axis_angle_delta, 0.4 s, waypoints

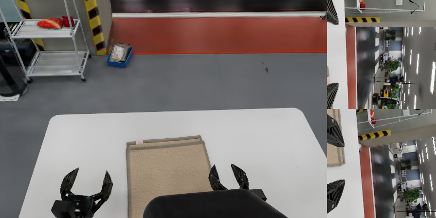R 457 -158 146, 98 12 -14, 10 -99 -11, 59. L 453 279 157, 99 -12 0, -12 -99 3, 95. Camera 21 50 934, 66 0 -75, 0 -100 0

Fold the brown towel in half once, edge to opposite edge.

right position: 0.6 -0.8 -3.4; rotation: 0.24 0.94 0.24 16.1; gripper: 4.7
left position: -0.1 2.1 -0.2; rotation: 0.61 0.42 -0.68 0.5
